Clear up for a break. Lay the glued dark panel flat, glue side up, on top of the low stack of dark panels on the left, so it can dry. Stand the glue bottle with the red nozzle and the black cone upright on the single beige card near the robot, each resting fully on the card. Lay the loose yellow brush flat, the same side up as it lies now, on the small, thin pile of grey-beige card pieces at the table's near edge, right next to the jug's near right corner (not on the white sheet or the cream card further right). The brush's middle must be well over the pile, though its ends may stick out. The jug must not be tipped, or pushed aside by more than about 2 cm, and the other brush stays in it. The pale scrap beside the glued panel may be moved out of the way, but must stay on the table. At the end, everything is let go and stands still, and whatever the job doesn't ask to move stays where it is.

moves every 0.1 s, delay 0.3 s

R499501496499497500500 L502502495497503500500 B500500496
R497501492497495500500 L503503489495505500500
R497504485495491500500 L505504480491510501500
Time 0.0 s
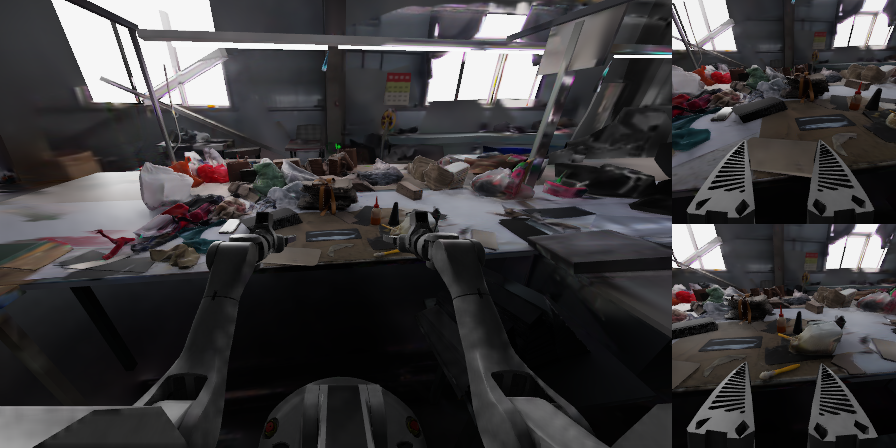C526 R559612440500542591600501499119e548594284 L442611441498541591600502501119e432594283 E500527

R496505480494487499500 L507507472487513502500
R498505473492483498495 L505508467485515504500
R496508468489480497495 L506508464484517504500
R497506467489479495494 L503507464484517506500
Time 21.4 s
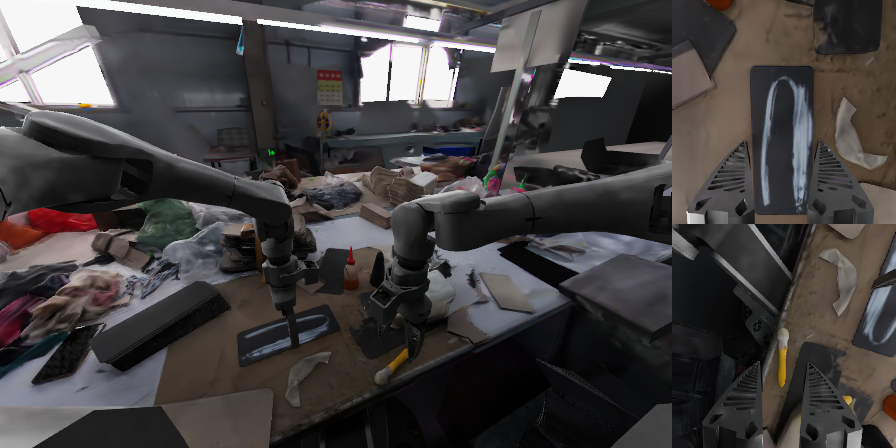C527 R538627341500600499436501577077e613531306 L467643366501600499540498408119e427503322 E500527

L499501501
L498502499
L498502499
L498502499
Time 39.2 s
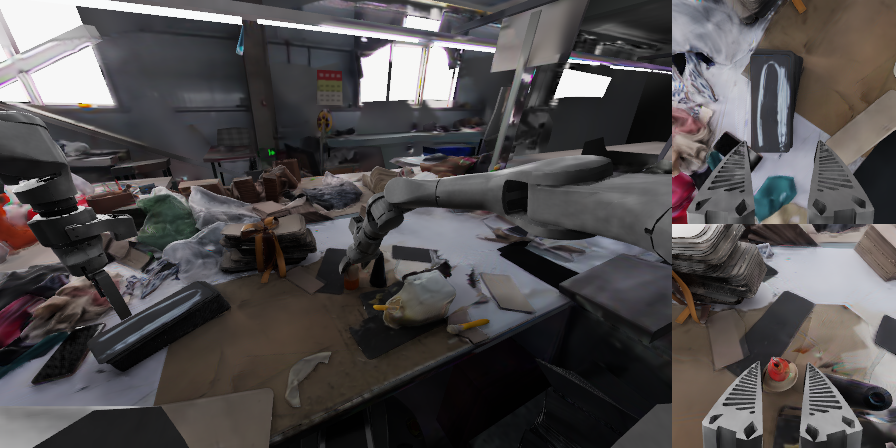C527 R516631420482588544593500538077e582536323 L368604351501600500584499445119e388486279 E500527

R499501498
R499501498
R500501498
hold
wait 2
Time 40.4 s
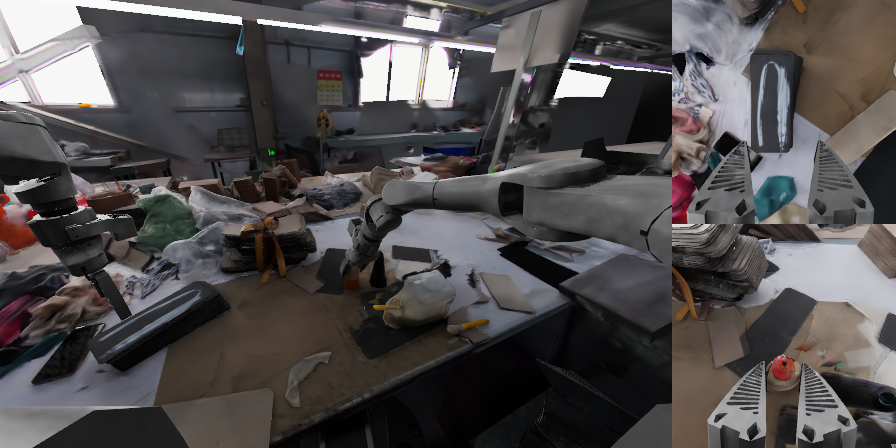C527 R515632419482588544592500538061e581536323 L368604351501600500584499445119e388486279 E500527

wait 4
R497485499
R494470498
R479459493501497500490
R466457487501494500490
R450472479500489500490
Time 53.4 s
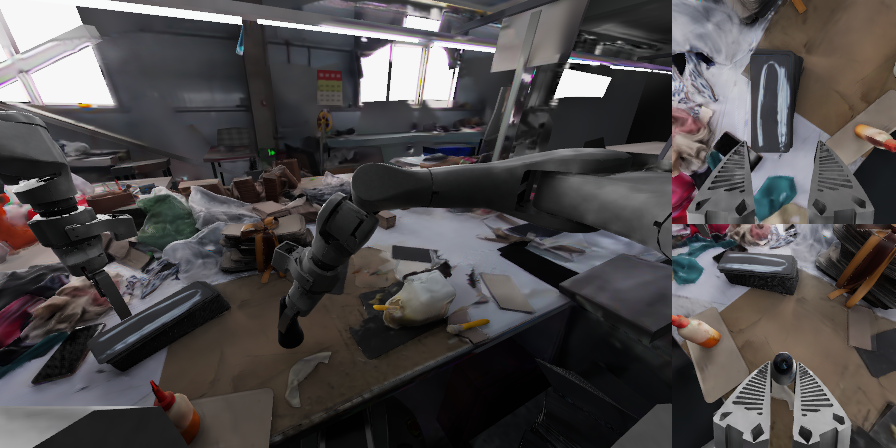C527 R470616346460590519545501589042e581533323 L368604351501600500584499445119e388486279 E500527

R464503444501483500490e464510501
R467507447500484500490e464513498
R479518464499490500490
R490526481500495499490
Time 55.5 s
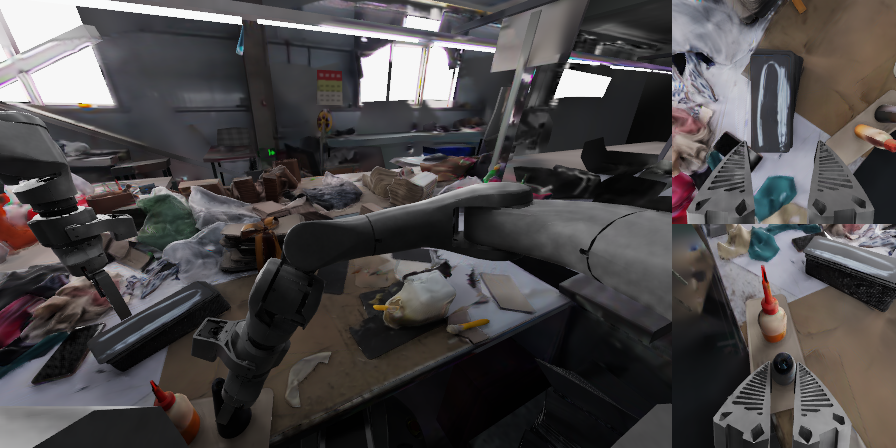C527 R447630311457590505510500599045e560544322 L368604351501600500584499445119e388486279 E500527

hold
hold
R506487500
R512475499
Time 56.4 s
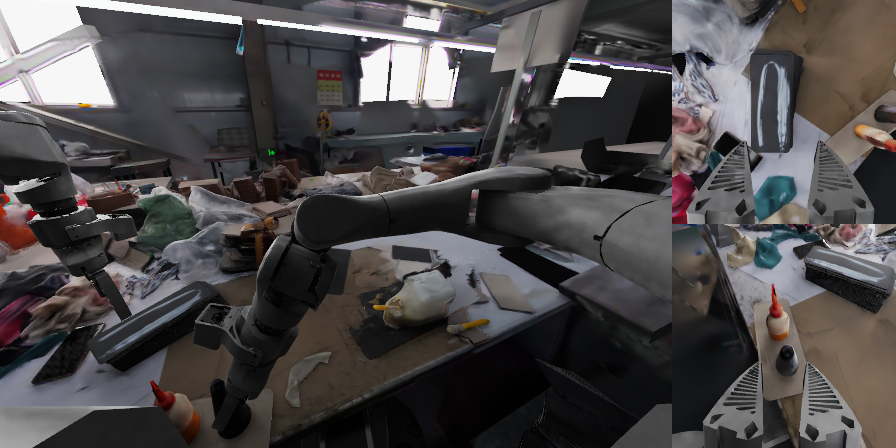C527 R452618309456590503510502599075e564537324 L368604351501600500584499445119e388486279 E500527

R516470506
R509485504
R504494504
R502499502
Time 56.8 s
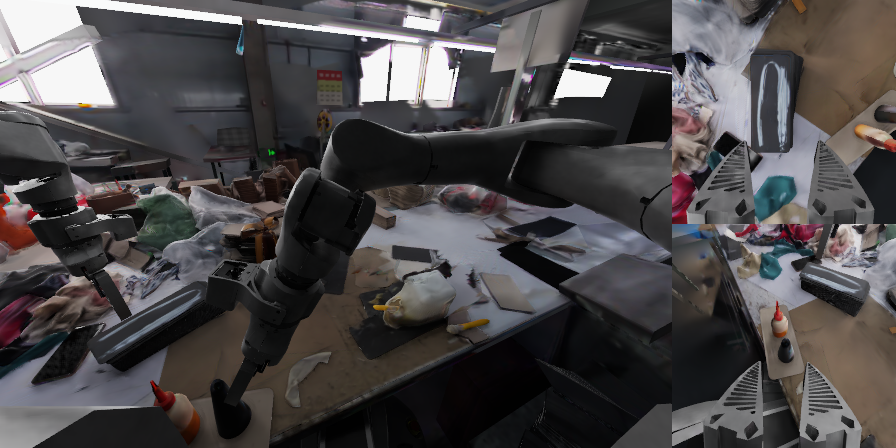C527 R462599309456590503510501599075e572524326 L368604351501600500584499445119e388486279 E500527

hold
hold
hold
hold
hold
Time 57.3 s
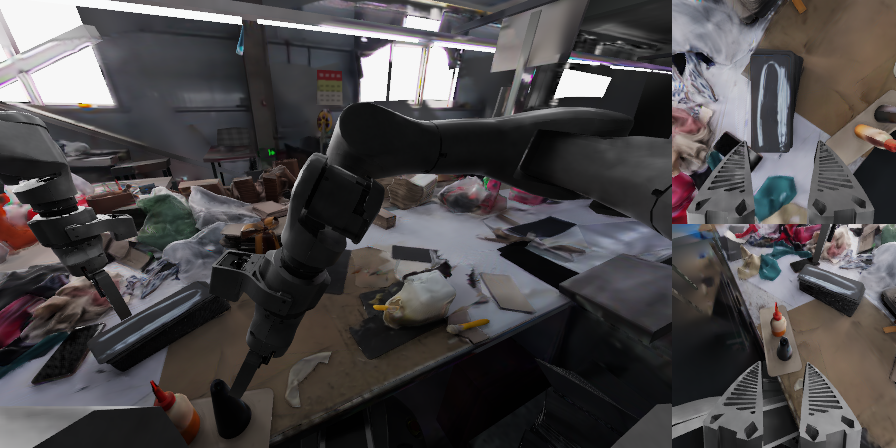C527 R463596309457590504510500599075e574521326 L368604351501600500584499445119e388486279 E500527

hold
hold
hold
hold
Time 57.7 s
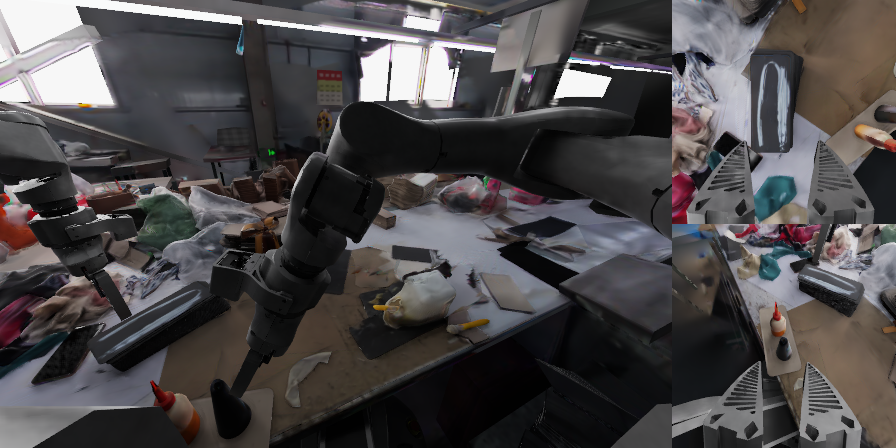C527 R463596310457590504510500599075e574521326 L368604351501600500584499445119e388486279 E500527

hold
hold
hold
hold
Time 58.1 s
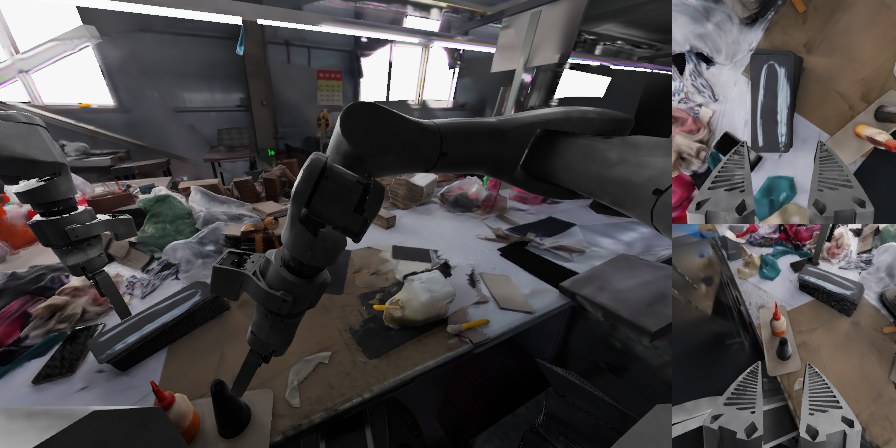C527 R463596310457590504510500599075e574521326 L368604351501600500584499445119e388486279 E500527

hold
hold
hold
hold
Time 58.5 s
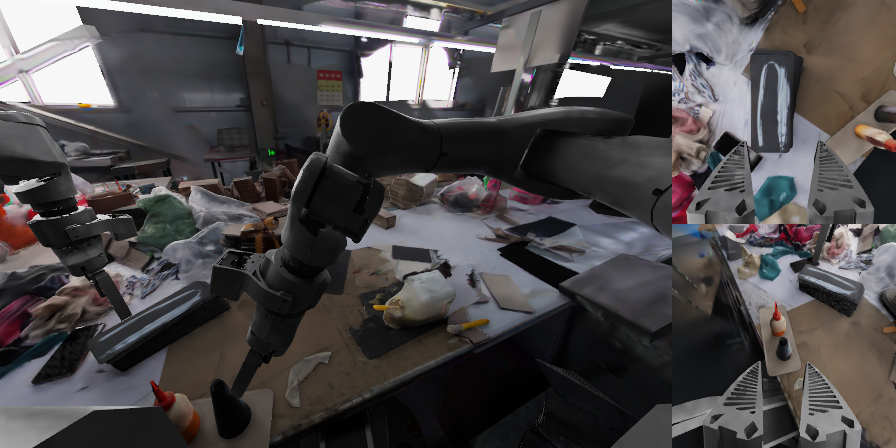C527 R463596310457590504510500599075e574521326 L368604351501600500584499445119e388486279 E500527

done
